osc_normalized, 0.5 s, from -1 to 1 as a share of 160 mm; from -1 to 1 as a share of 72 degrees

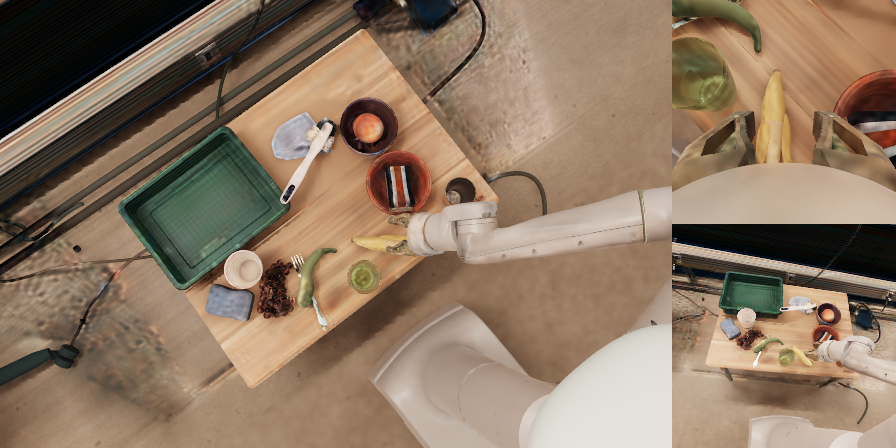R 406 -70 102, 40 39 -83, 71 -70 2, 73. Camera 398 120 1348, 9 -8 -99, -63 -78 1

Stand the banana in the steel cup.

[0.014, 0.050, -0.199, 0.008, -0.006, 0.001, 0.11]
